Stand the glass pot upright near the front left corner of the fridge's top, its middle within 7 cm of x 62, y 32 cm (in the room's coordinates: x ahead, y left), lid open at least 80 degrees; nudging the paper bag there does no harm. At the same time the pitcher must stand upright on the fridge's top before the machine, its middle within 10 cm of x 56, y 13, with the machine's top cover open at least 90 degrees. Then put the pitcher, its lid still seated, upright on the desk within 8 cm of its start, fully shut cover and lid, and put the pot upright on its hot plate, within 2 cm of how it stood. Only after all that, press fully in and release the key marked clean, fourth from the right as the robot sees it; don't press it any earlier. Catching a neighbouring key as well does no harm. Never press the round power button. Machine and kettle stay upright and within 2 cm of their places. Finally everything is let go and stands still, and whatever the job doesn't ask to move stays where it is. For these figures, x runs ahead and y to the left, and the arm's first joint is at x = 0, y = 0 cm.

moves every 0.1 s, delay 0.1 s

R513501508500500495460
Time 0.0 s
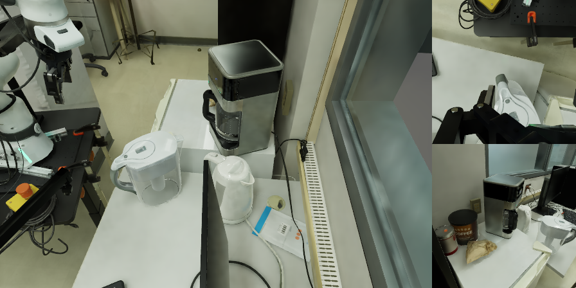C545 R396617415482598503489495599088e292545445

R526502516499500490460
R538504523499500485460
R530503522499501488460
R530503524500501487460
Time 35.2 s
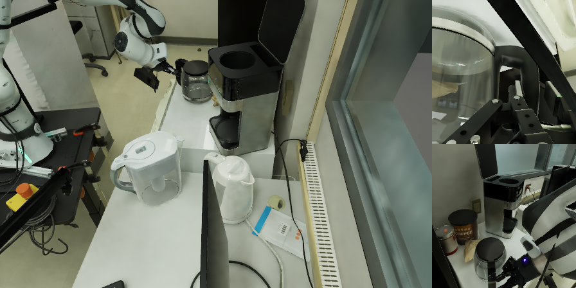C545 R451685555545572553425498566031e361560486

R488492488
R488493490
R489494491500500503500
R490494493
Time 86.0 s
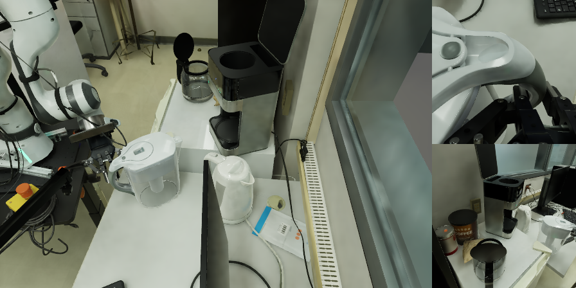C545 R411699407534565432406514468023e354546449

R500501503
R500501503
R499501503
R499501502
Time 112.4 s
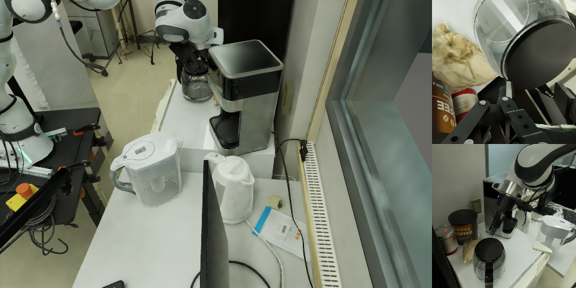C545 R482658534502582557432460561051e376561459

R435495494498510493500
R434498491498510493500
R449500486497508494500
R451503487498508493500
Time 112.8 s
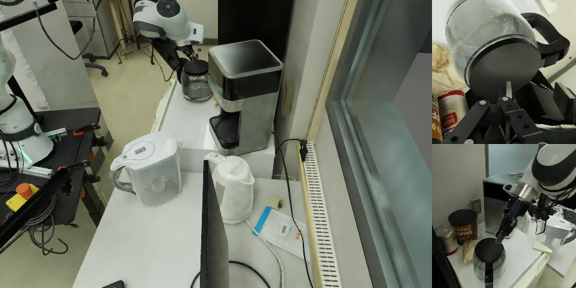C545 R466655538510580559435460565051e362551460

R452506489499509492500
R453509491500509492500
R452515493499510491500
R453519495498510491500
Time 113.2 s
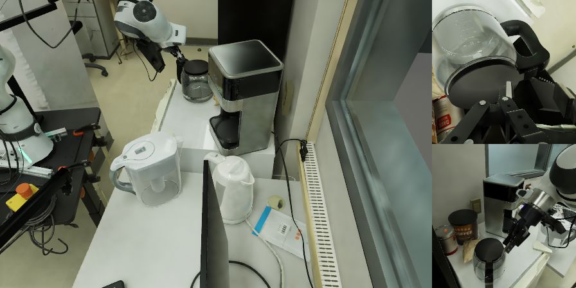C545 R457656540518576562437461567051e354547460

R459525497496509491500
R465530499495508491500
R475534501493507491500
R483539503491505491500
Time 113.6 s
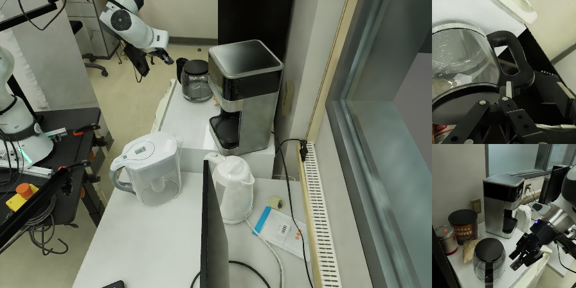C545 R446661545529573562440464571051e351546463

R493542504489502491500
R502540505488500492500
R508532500489499494500
R511529497488498493500
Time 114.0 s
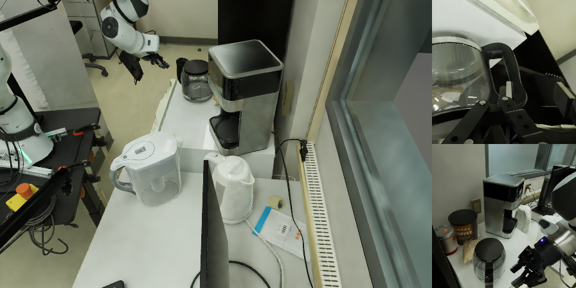C545 R441670550536572559437472573051e355550468

R511525495488497492500
R509522495488497492500
R506518494489497494500
R505515493490497494500
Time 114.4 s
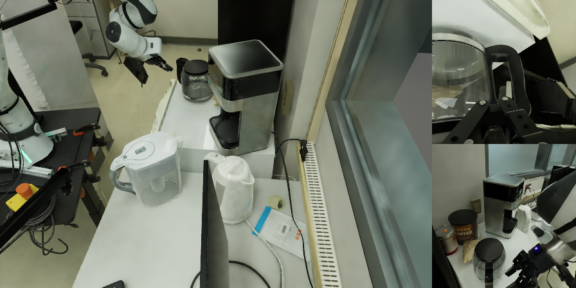C545 R444676552539573557433481571051e360553473

R505514491491497494500
R506513490491497493500
R506513491491496493500
R505513492492496493500
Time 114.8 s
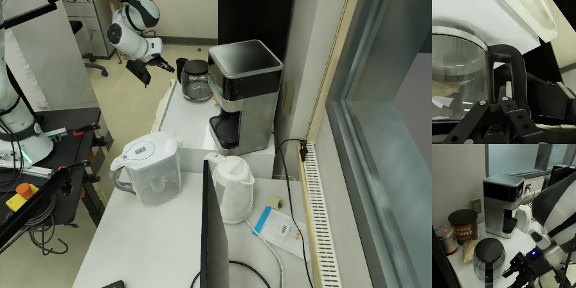C545 R446678554541572555429488569051e360555477

R503511492493497495500
R502509491494499497500
R501506489495500498500
R500505488495501499500
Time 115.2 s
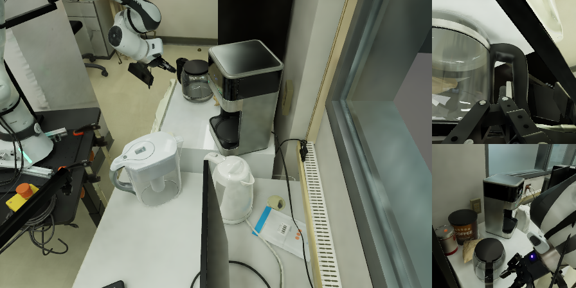C545 R447680555543572555425494566051e360556480

R499504487495501500500
R499505487495501500500
R498504488496501500500
R497504491496501501500
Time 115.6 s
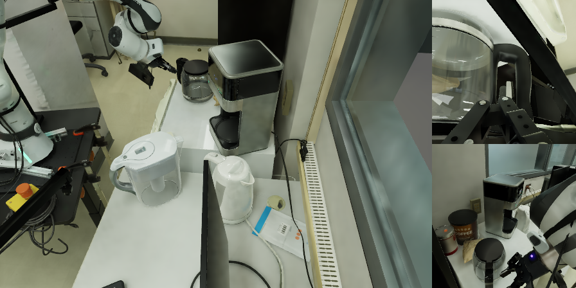C545 R448681553544572553426496567051e360557481

R496503494
R497501497
R498500499
hold
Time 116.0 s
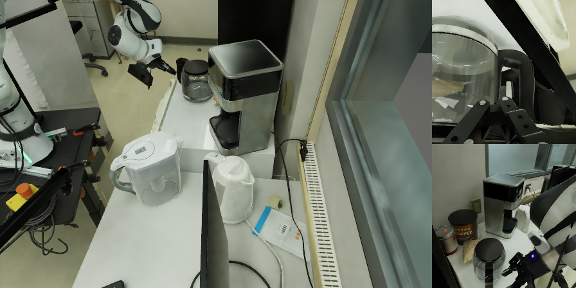C545 R447681552544574551426498567051e359557481

hold
hold
R505504507502500499486
R512510513502501499486
R516513518503501498487
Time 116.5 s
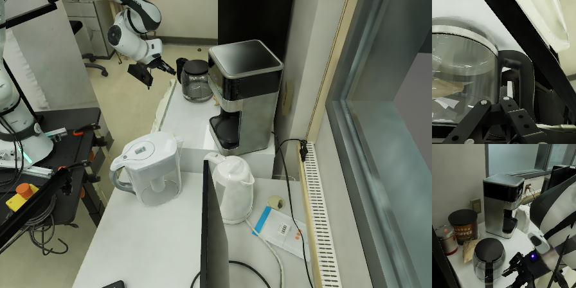C545 R447682552544574551426498567038e360557482

R520515521503501498500
R518513517502501498500
R518511515502500498500
R517509514502500497500
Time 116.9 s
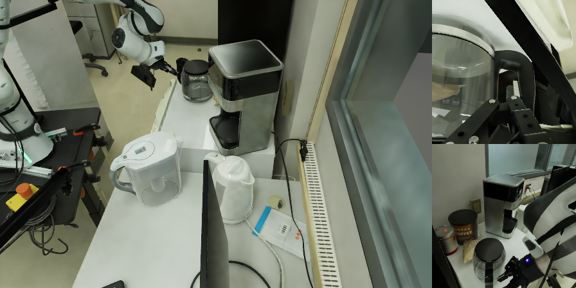C545 R449685556544573552427497568036e362560485

R517507514503500497500e504512515
R515505511502500497500
R512504511502500498500
R511504512502501498500
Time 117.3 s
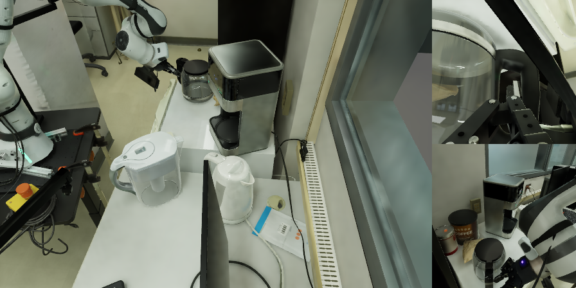C545 R452687558545572552426498567036e363563488

R512504513503501498500
R512504513503501499500
R511504512503501499500
R510503509503502499500
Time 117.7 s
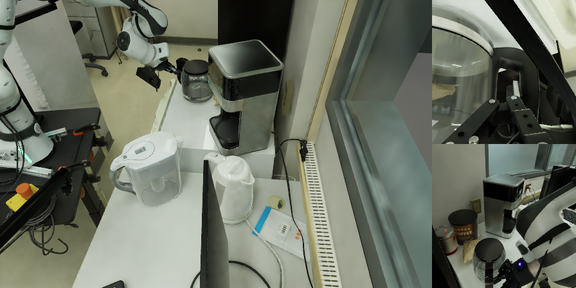C545 R453688560546572553426498567036e363564490

R509502508503502499500
R508501506
R507500506
R507499505
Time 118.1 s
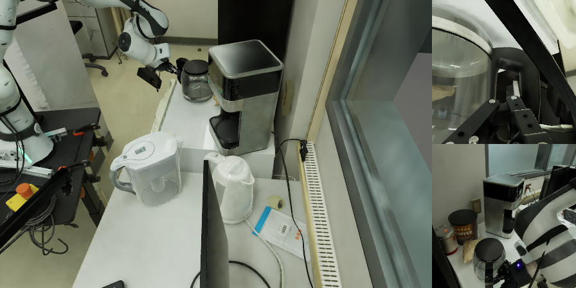C545 R454689561546571553426498568036e364565491

R507499505
R506500504
R504501502
R502501501
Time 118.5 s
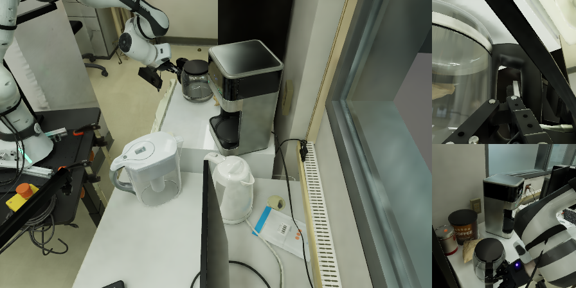C545 R455689562547570554427497568036e364566491

hold
hold
hold
hold
R499499500499499500465
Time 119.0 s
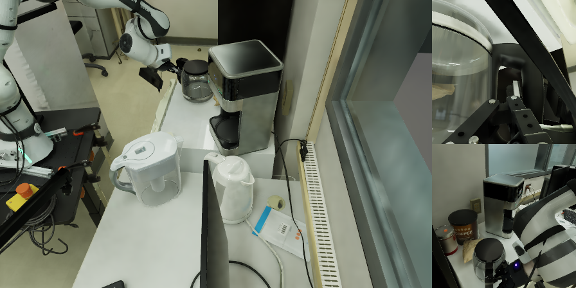C545 R456689562547570554427497568036e364566492

R499499500499499500465
R499499499499499500468
R499500499499499500478
R499500499499499500481
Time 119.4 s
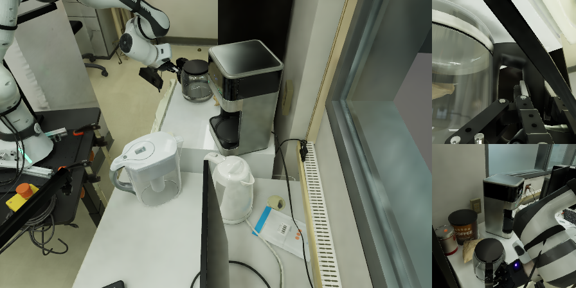C545 R456689563547570554427497568020e364566492

R499500499499499500481
R499500499499499500481
hold
hold
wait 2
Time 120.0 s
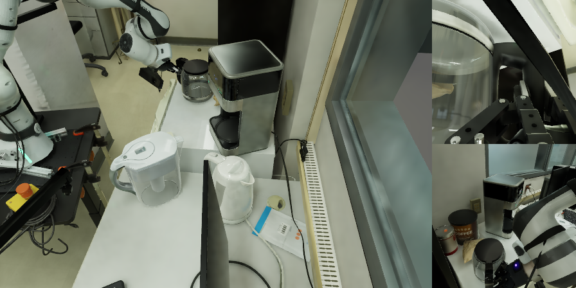C545 R456689563547570554426498567020e364566491

R501491498
R502482498
R500467491
R499451485
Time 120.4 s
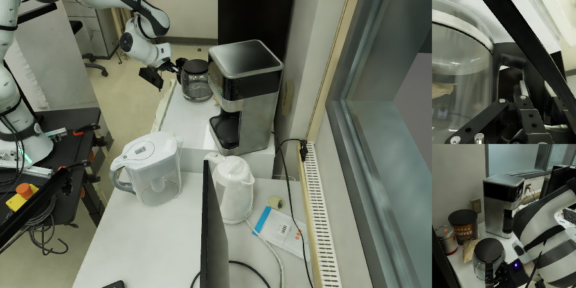C545 R455689561546572553425499567020e364565490

R495452473503501500490
R490459462504500500490
R484471453504499500490
R480479450504499500490
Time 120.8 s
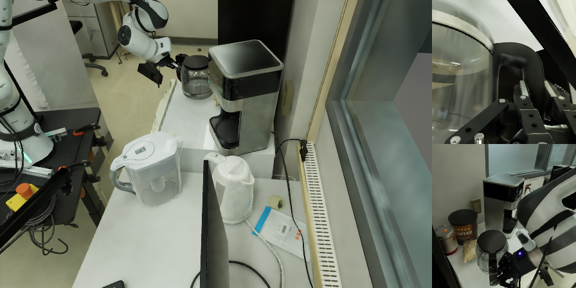C545 R456681555546572552426500567020e363560484

R477483451505498500490
R476482453505497500490
R477481454505497500490
R478479454505497499490
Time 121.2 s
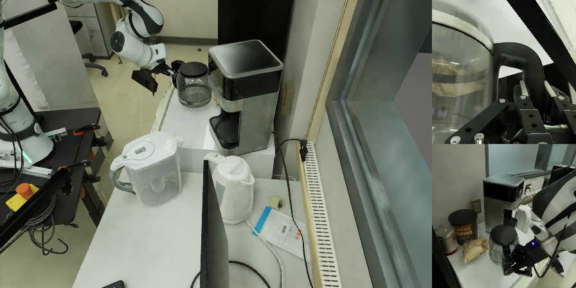C545 R453681539545573552425500566020e359554476

R478478455506498500490
R478478455506498500490
R479478455506498500490
R479479455506498500490
